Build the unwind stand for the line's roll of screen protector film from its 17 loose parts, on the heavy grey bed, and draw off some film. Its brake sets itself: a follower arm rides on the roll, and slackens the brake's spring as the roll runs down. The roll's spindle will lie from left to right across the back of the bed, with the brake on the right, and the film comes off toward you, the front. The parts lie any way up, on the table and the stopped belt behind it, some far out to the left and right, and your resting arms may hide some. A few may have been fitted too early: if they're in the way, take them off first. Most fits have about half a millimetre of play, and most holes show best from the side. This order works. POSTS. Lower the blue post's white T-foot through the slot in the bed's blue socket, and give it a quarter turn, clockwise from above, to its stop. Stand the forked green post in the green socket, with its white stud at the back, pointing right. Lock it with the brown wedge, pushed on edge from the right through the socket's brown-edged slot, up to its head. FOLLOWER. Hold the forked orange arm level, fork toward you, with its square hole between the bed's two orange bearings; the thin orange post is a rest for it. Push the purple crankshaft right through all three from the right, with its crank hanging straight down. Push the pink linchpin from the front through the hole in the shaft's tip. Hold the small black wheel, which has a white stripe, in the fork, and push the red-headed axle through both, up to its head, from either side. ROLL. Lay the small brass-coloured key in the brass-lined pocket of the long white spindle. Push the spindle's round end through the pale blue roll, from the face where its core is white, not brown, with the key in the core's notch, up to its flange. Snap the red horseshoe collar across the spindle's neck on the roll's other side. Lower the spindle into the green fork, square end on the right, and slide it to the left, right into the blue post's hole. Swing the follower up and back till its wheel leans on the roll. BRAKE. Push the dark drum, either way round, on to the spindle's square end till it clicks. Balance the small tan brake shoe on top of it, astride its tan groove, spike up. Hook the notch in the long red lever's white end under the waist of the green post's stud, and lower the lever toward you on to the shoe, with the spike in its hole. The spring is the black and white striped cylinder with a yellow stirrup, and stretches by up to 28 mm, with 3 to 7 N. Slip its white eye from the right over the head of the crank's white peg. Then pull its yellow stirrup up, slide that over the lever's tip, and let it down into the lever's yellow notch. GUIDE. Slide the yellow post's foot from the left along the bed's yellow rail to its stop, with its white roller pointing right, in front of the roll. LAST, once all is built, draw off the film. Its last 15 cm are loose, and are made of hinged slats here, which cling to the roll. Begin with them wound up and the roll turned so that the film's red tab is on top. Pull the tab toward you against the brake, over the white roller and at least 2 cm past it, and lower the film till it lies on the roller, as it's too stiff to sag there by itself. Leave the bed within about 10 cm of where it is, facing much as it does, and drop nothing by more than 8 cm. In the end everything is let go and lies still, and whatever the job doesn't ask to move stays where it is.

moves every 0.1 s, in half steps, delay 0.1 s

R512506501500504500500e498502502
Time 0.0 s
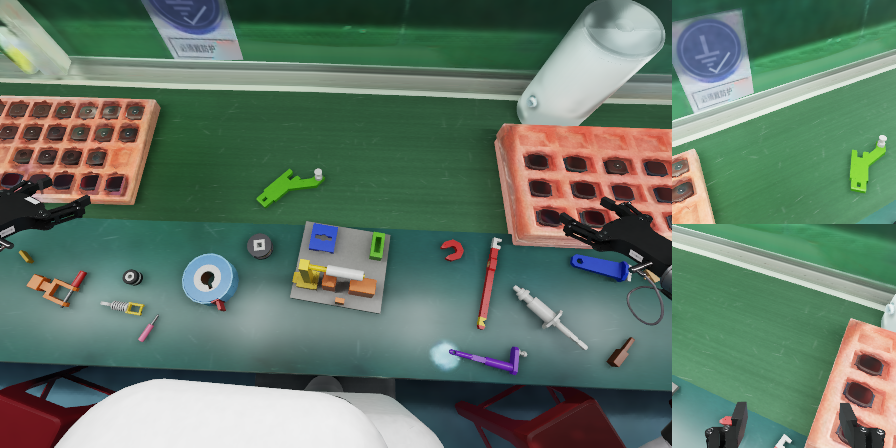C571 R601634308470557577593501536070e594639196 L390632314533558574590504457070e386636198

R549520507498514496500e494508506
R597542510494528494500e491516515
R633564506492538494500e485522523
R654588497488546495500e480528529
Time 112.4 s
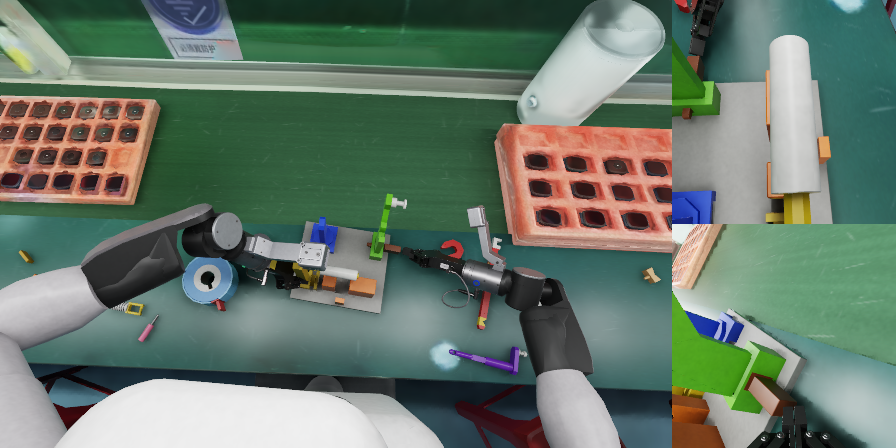C571 R539704309419544539556575534000e592645209 L484694290549587493483501401020e382621255

L478502505
L476502507500498504490
L471508512497496510490
L469514518495496510490
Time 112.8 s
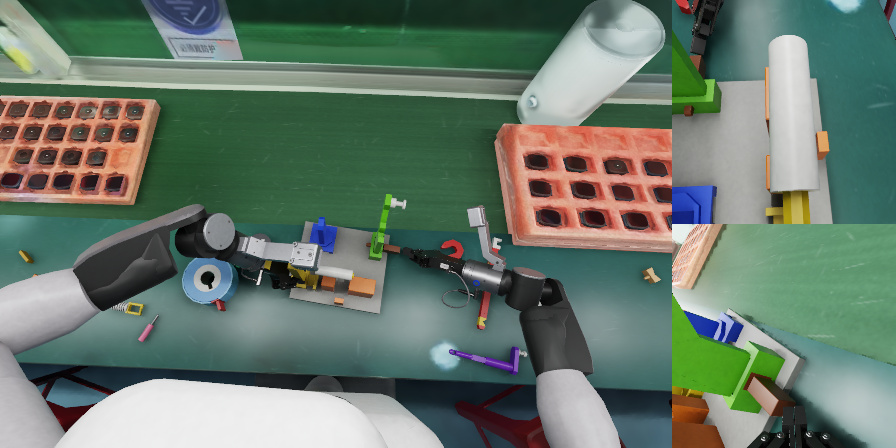C571 R539704309419544539556575534000e592645209 L482694290549587493483501401020e381620253

L483512515498498506490
L481508513
L475502512502496504490
L471498510504494502490
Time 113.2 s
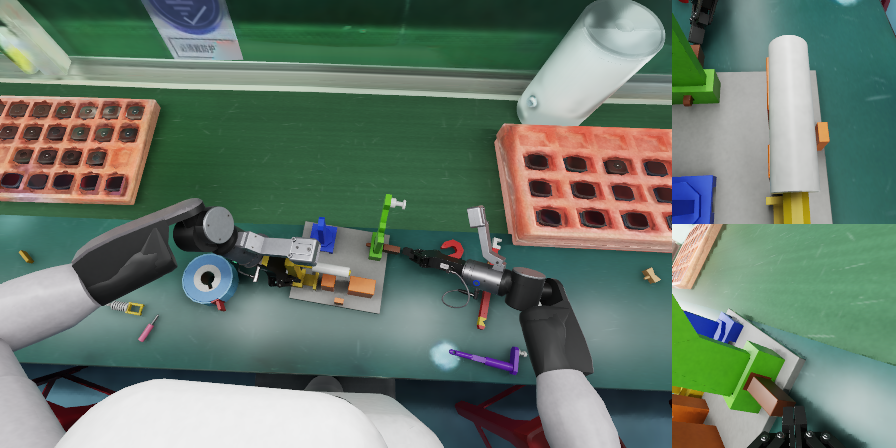C571 R539704309419544539556575534000e592645209 L480694291548587491483499402020e381619254

L475496510504496500490
L483496509
L489496509
L491496509
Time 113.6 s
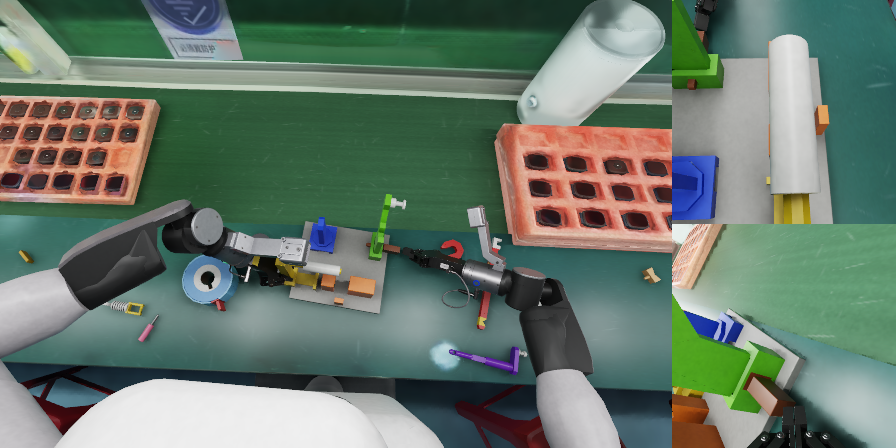C571 R539704309419544539556575534000e592645209 L476694292547588493484500401020e378617251

L491496509502498502490
L491496509
L493496508
L491496509
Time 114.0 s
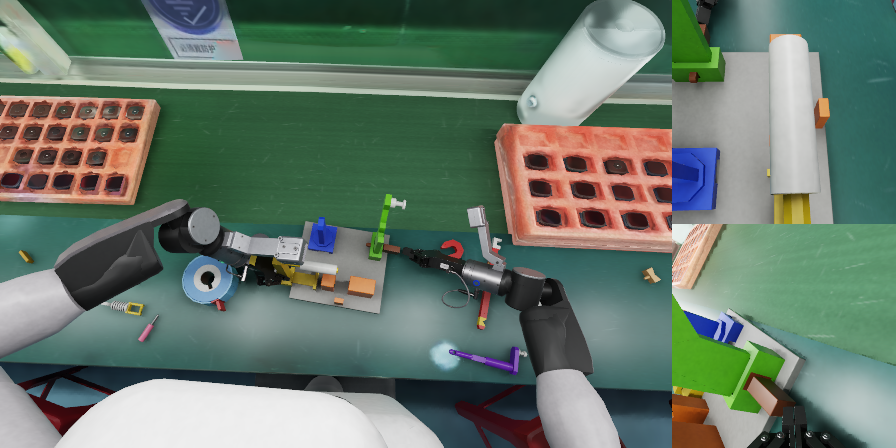C571 R539704309419544539556575534000e592645209 L474694292547588493485500401020e378617251

L491494509502500502490
L491494511
L491494511
L491496509
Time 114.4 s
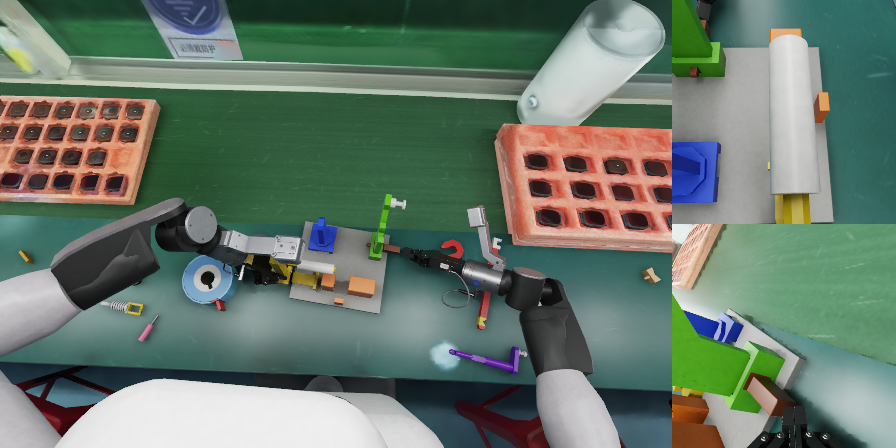C571 R539704309419544539556575534000e592645209 L472694292546589493485500401020e377616251

L493496508502500502490
L496496508
L498496508
L500498506
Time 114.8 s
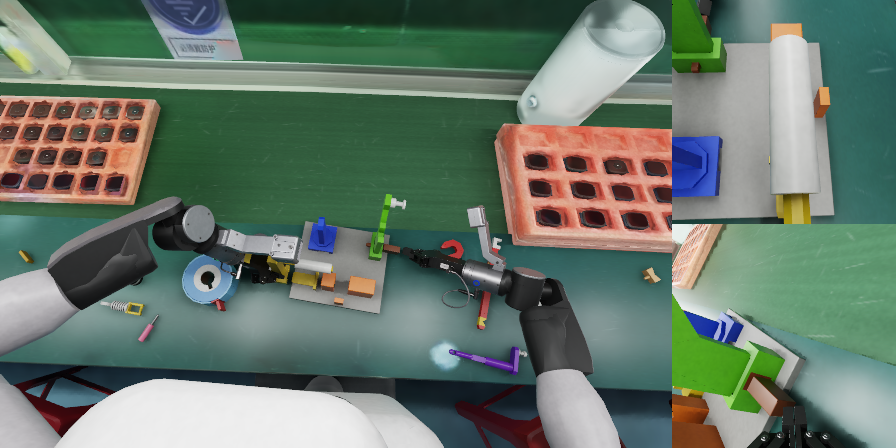C571 R539704309419544539556575534000e592645209 L471694293545589493485501401020e377615250

L500498506
L500498504
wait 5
L500460500
L500420500
L502396504
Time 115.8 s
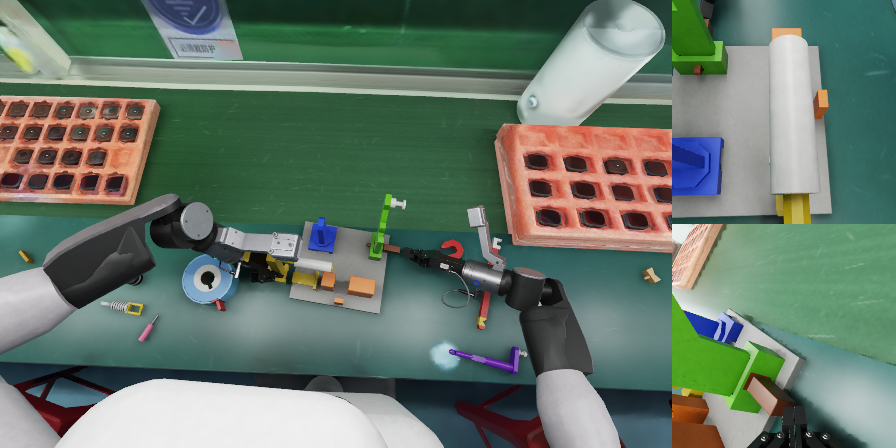C571 R539704309419544539556575534000e592645209 L471689293545589493485500401020e376614251

L500396504
L500438502
L500478504
hold
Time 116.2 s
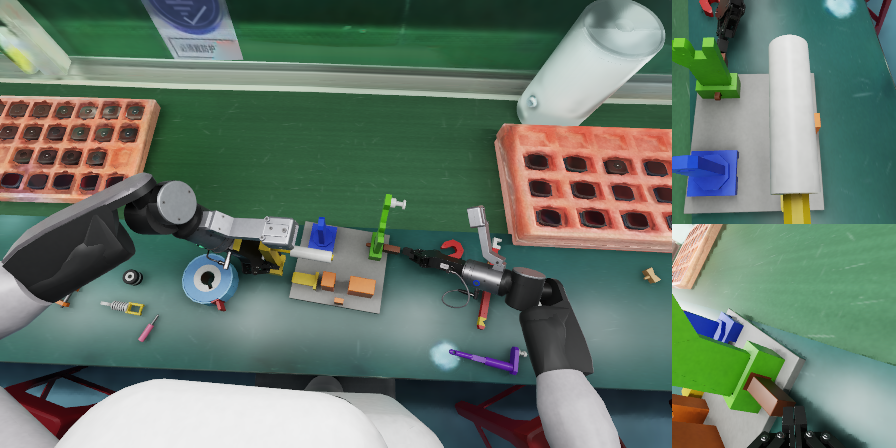C571 R539704309419544539556575534000e592645209 L471673294545589494485502401020e375609251

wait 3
L498502504502500500490e500500500
L496508526510502501490e502502504
L490516559518504503490e507504510
L485520589526506504490e511506517
L479524612532508506490e515508521
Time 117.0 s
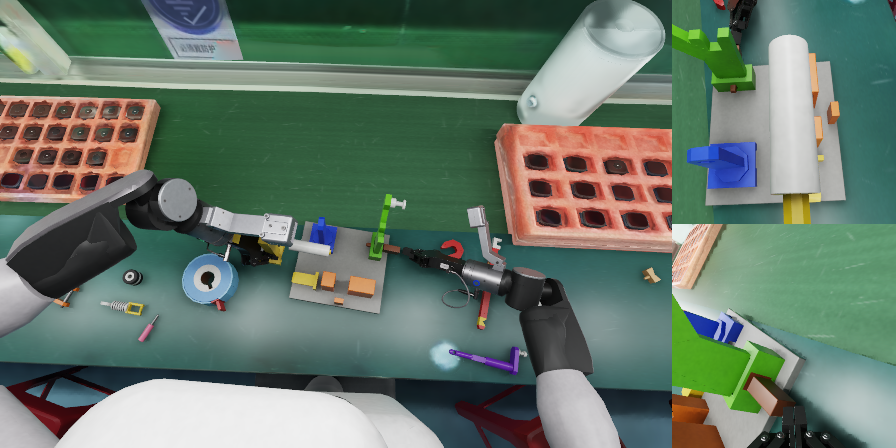C571 R539704309419544539556575534000e592645209 L470675302544590502482511402020e375609252

L473528624539512510490e518510525
L466530634541516514490e522510529
L460530637541522518490e524510533
L452532635542526524490e528508536
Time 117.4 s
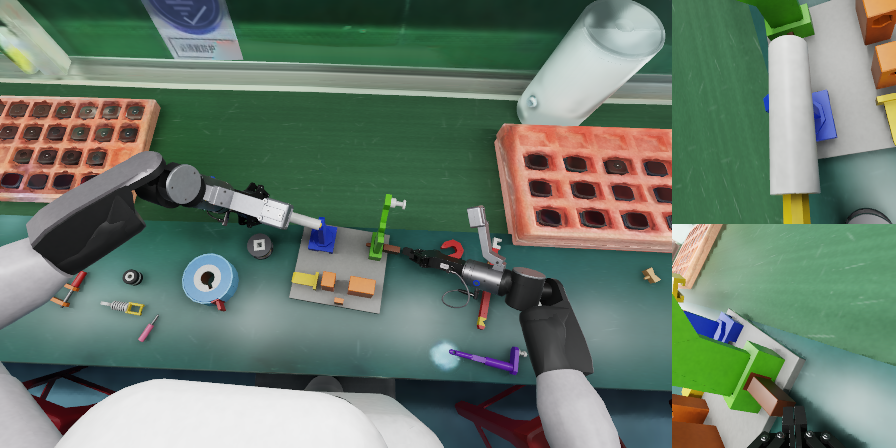C571 R539704309419544539556575534000e592645209 L463681328538590523470536411020e379611257

L448534627538530528490e530508536
L443536616534534532490e532506538
L438536604528536536490e532504536
L431540588523536541490e534504536
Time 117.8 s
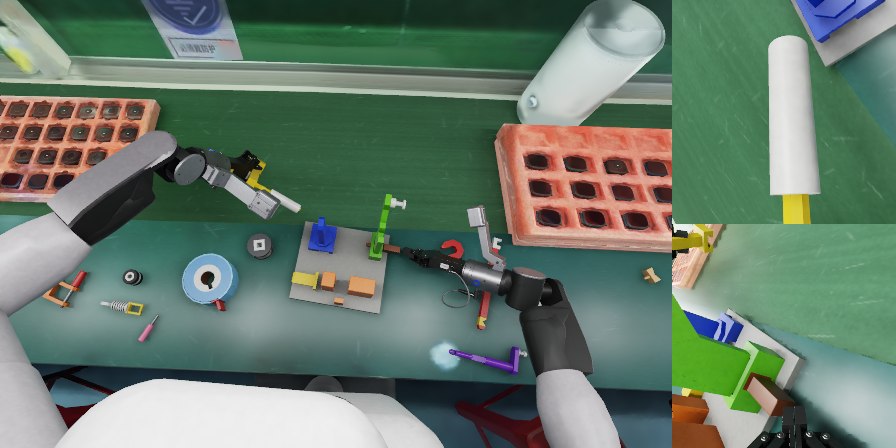C571 R539704309419544539556575534000e592645209 L452688353527588540442547434020e385613264

L430540574517536541490e534502534
L425540557509536542490e534502532
L423536545503534542490e534500530
L422532533498530540490e532498528
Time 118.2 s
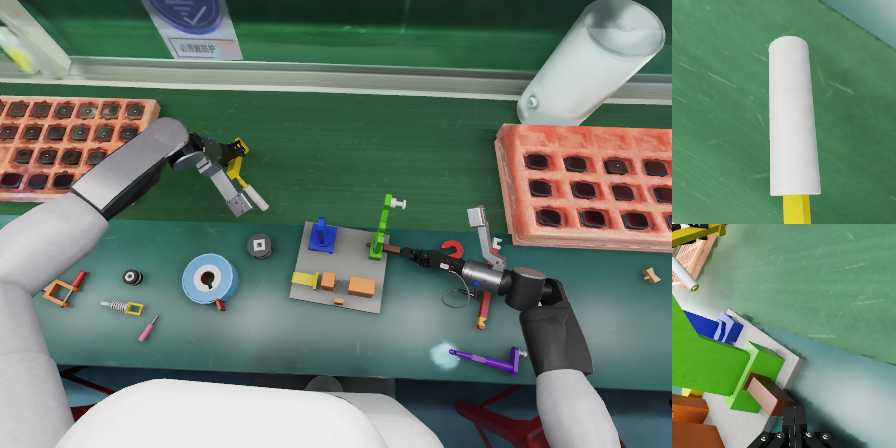C571 R539704309419544539556575534000e592645209 L437696366511589544415531458020e391613270

L425528523494524538490e530498524
L431522514492520535490e525498520
L442514510494516526490e521498517
L456508507495512518490e515498511
